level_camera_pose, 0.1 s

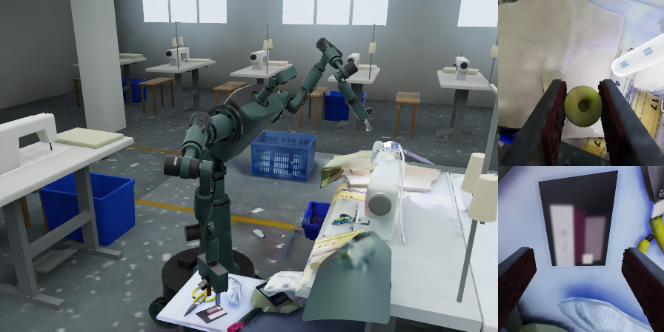R -130 997 1336, 0 100 1, -57 0 82, 54. L 553 525 1965, 57 82 2, 2 1 -100, 18. Base. Head 5 60. Camera 806, 0 34 94, 100 0 0
R468749584500600501443500582054 L638631741557582502502501400018 B500500500 E500500

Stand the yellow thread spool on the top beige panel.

R468749584500600501443500582053 L639631742558581502503500400005 E500499
